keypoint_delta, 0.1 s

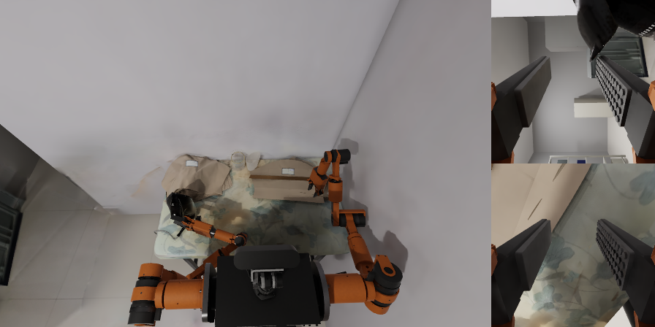R 331 1164 608, 0 100 0, 43 0 -90, 41. L -365 1068 420, -95 0 32, -1 100 -1, 41. Camera 1338, -2 82 57, 100 3 0

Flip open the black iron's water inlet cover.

R498500500497500504501500496 L501485498500504500500495499
